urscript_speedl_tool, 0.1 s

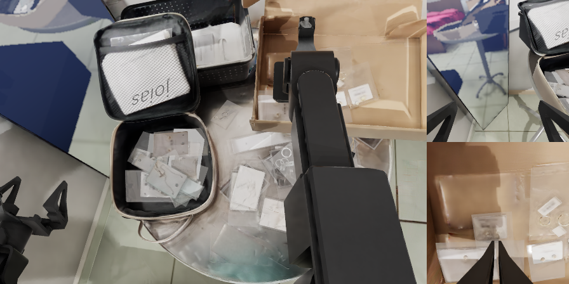R 86 623 298, 3 95 30, 100 -1 -8, 5. L -432 633 126, 10 38 92, 99 1 -11, 99. Camera 750, -12 95 30, 99 13 0

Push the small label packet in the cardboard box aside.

speedl(in_tool([0.014, -0.020, 0.005, -0.02, 0.13, 0.04]), a=5) # right
rq_move(243) # right
speedl(in_tool([0.000, 0.000, 0.000, 0.00, 0.00, 0.00]), a=5) # left
rq_move(2) # left
